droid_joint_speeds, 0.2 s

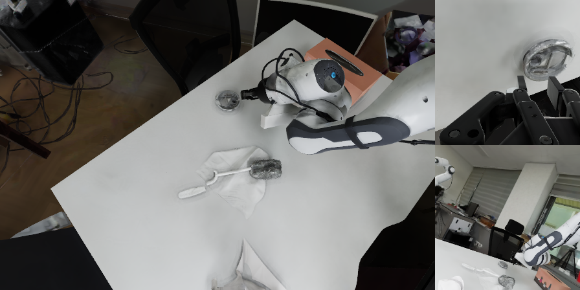R joints -1 65 0 -81 -20 184 42, 832 12 83, 60 -1 -80, 31 92 22, 31. Camera 497 403 722, 35 -27 -89, -61 -79 0

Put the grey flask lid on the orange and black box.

[-0.04, -0.01, 0.06, -0.01, 0.02, -0.02, -0.07, 0.64]
